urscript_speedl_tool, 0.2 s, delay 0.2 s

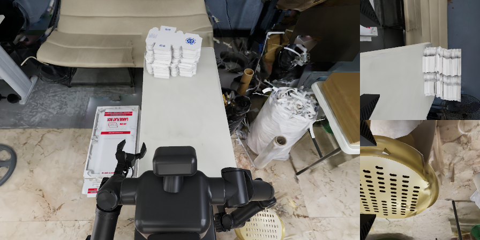R 422 1496 157, 69 72 8, 71 -70 8, 108. L -252 1143 558, 14 27 95, 99 1 -15, 108. Camera 1261, 1 85 52, 100 -1 0

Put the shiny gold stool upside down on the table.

speedl(in_tool([-0.007, -0.050, 0.027, -0.14, -0.17, 0.16]), a=5) # right
rq_move(0) # right
speedl(in_tool([0.000, 0.000, 0.000, 0.00, 0.00, 0.00]), a=5) # left
rq_move(0) # left
